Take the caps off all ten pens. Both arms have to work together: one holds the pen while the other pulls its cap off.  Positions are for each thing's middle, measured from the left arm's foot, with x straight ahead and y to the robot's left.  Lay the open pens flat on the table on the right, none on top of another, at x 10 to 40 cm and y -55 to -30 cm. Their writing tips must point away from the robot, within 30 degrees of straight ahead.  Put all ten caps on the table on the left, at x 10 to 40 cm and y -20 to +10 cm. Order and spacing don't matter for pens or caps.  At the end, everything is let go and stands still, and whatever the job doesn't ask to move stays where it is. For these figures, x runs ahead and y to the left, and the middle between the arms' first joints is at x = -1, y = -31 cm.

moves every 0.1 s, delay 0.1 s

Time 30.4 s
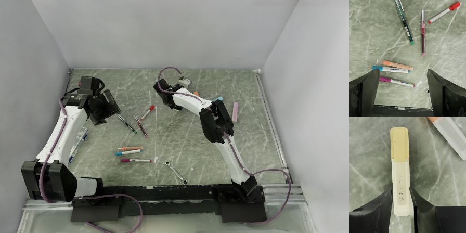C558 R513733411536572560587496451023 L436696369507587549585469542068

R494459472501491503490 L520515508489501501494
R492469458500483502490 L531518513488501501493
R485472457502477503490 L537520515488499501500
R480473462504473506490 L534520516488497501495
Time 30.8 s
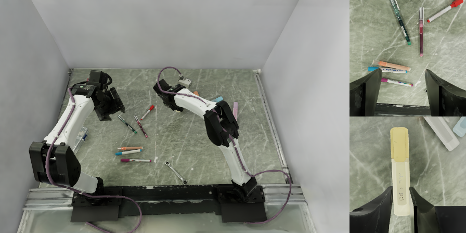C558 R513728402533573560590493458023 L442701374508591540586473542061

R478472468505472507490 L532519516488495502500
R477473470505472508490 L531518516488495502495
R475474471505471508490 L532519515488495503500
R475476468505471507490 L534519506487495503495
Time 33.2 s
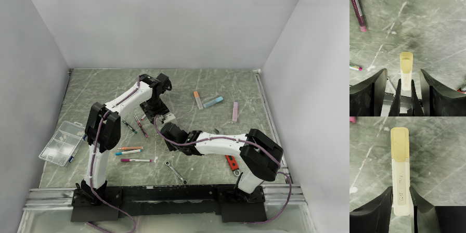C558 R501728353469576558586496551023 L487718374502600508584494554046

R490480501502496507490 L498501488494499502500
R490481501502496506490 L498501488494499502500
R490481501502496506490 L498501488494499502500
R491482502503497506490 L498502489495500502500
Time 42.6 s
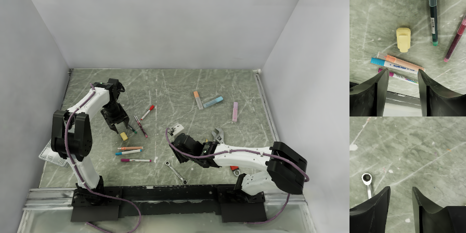C558 R509727340459576551576497565032 L442724366501600502583499556041

R435487494502470507500
R435487494502469507500
R436487494501469507500
R436487493501469506500
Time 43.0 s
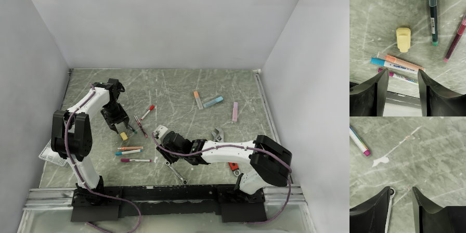C558 R495728339447576539558498582032 L442724366501600502583499556041

R436487492501469506500
R437488490501469506500
R441489490501469506500
R456489491501476506500
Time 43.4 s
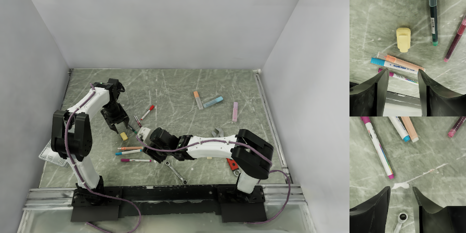C558 R479729338439575525536499593032 L442724366501600502583499556041

R464495492501478505500 L500501499
R470499492500480505500
R470502493500480505500
R471501494500482505500
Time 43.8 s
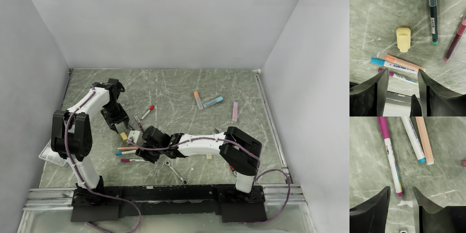C558 R471731336436575514520499598032 L442724366501600502583499556041

R475498496500485506500
R478494498501488507500
R480494498501490507500
R482495499500491507500
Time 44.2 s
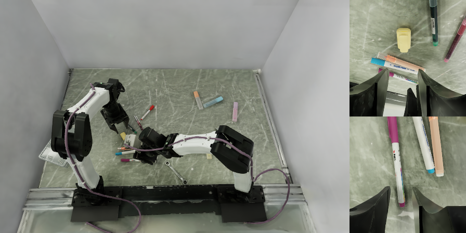C558 R469735335436576507511500599032 L442724366501600502583499556041

R482496500500492507500
R482498500500492506500
R483495500500493506500
R484492501500494506500
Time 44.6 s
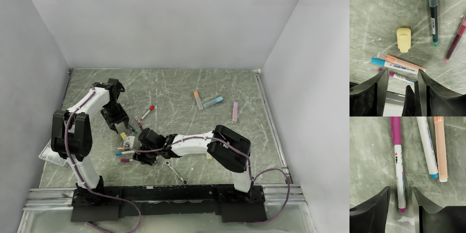C558 R468738334435576505507500600032 L442724366500600502583499556041

R484488501500494507500
R484486502500495507500
R485487501500495507500
R485487502500495507500
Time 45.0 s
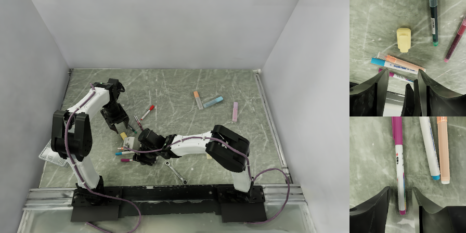C558 R467738334435576504506500600032 L442724366500600502583499556041

R487488502500496506500
R491492501500497504500
R496497500
hold
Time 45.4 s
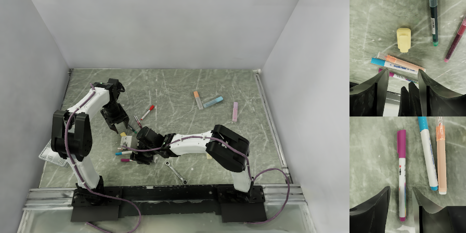C558 R463735334431572501501500600032 L442724366500600502583499556041

R502503500
R502502501
R502501501
hold
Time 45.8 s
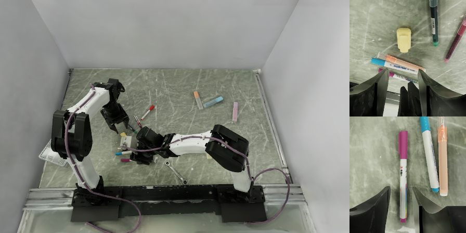C558 R463735333430572500500501600032 L442724366500600501583499556041

R502501501
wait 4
R502508502500502500500
R502515503
R502518503
R503520502
R505517501
R505511500
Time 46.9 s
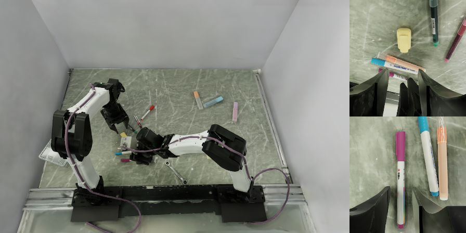C558 R462738334430571500501500600032 L442724366500600501583499556041

R505508500
R506507500
R506508499 L497494501500495500500
R507508499 L495488502500490500500
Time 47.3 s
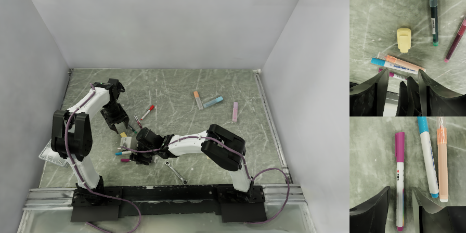C558 R462739334429571501501500600032 L442724366500600501583499556041

R506507499 L493482504500483500495
R503504500 L491477506500477500495
R501502500500502500469 L490473508501473500493
R502502500500501500469 L490472506501472500500
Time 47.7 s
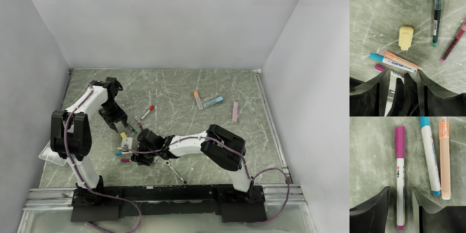C558 R463740334430571501501500600026 L441721367500600500574500567037

R502488500500501500480 L495480502501474500500
R502472499499500499492 L500487500501476500500
R502458499499500499492 L503492498502478500500
R502458499499500499492 L503492498503484499500
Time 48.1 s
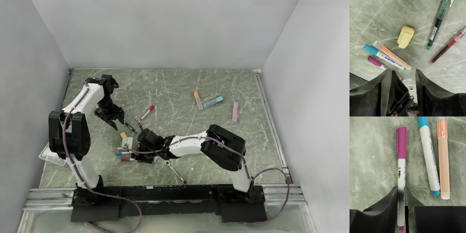C558 R464740334430572502502500600009 L439718368500600498556502583035

R498445500 L504497496502488499500
R495437501501500503492 L506501497503492499500
R495440501501500503492 L507503497503495499500
R493451514502505504492 L506500498503497499500
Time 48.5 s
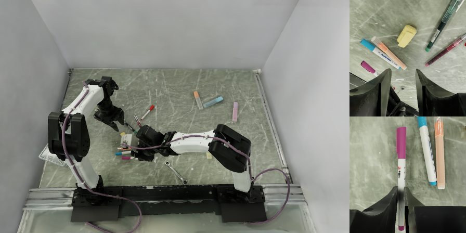C558 R464731334432574501503501600009 L440720366499600496546504589035

R493466525501509503492 L505495502505498499500
R494479535501516502492 L504492503505499499500
R493484540501521501492 L503492502505500499500
R492490530500517501492 L503492501504500499500
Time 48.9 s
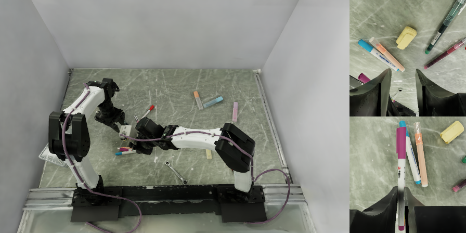C558 R463724341431572508512500599009 L440721367499600497543503590035

R491494526500517501492 L503492500504500499500
R492494524500516501492 L503493500503500499500
R491490525500516502492 L502495500
R490487523501513503492
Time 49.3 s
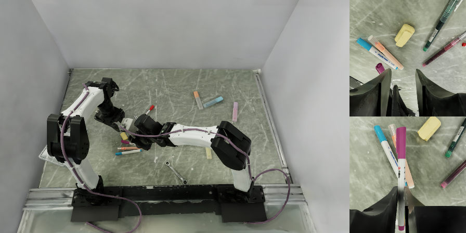C558 R463725348434573518528501596009 L441719367500600500543500590035

R491487521501511502492
R492488517501508502492 L500502499
R492489515501507502492
R493490514501506501492
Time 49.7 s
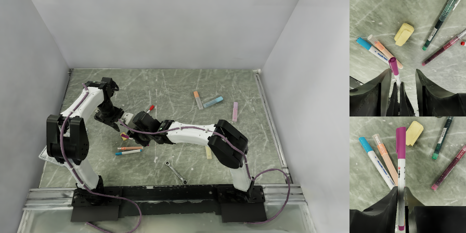C558 R461725352436573525537501593009 L441719367500600500543500590035

R493490514501506501492
R492489514501506502492
R494489512501505502492
R495489509501503501492
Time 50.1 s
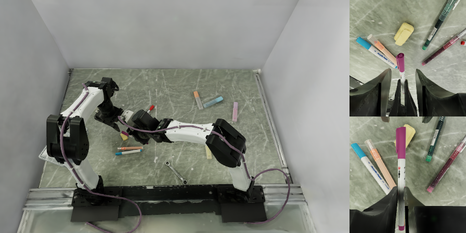C558 R461726356438573529543501590009 L441719367500600500543500590035

R494488506
R493488505
R494488504
R494489503
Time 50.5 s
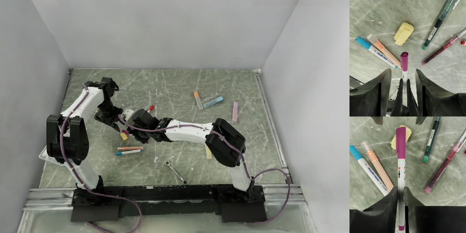C558 R461725357438573530544501590009 L441719367500600500543500590035

R495490503
R497494502
hold
hold
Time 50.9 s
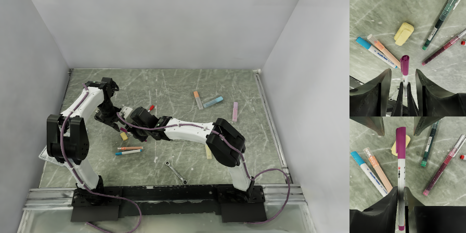C558 R459723358437572531545500589009 L441719367500600500543500590035

hold
hold
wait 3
L508512497
L516525493501501499500
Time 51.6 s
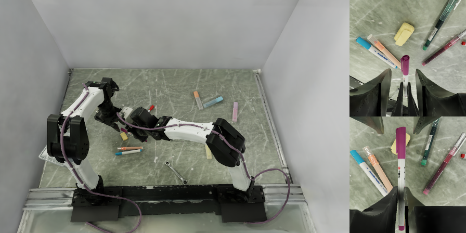C558 R460723358438572531545500589009 L441719366500600500543500590035

L515524494
L513515499
L508504508504499498500
L505501508504498499500
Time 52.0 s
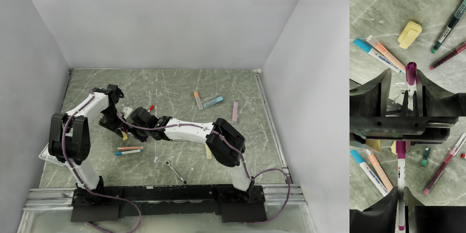C558 R460723358438572530545500589009 L444726363500600497546502589035

L503500505
L503500503
L502499502
L502499502501499500489
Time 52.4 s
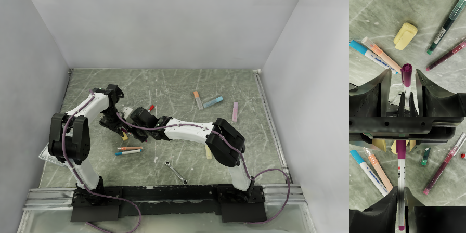C558 R460723358438572530545500589009 L445727364501600499545500589035

L502499502501499500489
L502499502501500500468
L502500502501500500475
L501500501501500500485
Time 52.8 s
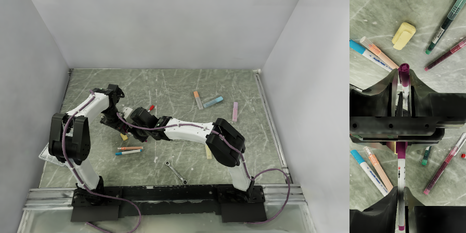C558 R460723358438572530545501590009 L445727364501600500544499590014

L500500500500500500488
R504499497499500498492 L496495503501499502488
R509500494497500495492 L492491505502499504488
R518499490495500491492 L485483511505498507490
R527498485492500487492 L478476518508497510490
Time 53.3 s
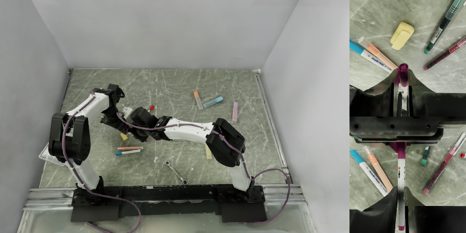C558 R460723358439573530545500589009 L446726365501600500544499590012

R533496481491500485492 L469473524509497511490
R541496477490500483492 L460472529510497513490
R545497475490500483492 L450478533510497512490
R548497473490500483492 L441484538510497512490
